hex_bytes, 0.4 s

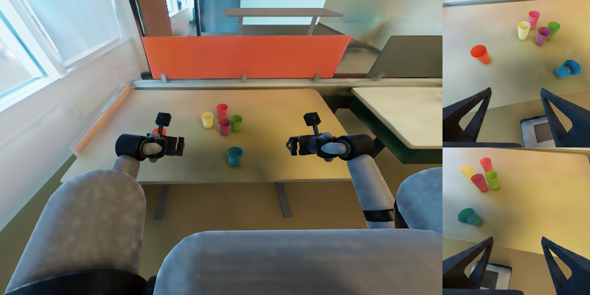R 309 467 476, -13 67 73, 98 0 17, 89. L -194 467 473, 13 67 73, 99 0 -17, 89. Base. Camera 683, 0 72 70, 100 0 0

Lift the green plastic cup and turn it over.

8008008008008008000218008008008008008000258FF830800
